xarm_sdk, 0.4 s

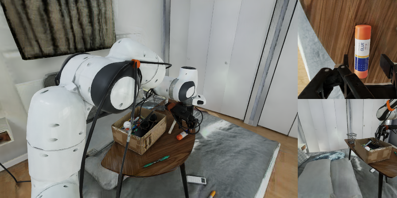R 610 -88 44, -1 0 -100, 25 97 0, 56. Camera -52 -343 590, 72 53 -45, 57 -82 -5
arm.set_servo_cartesian([609.5, -88.4, 43.7, -179.9, -0.4, 165.2])
arm.set_gripper_position(534)

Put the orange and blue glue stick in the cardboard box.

arm.set_servo_cartesian([608.8, -86.2, 17.6, -179.9, -0.4, 165.7])
arm.set_gripper_position(535)
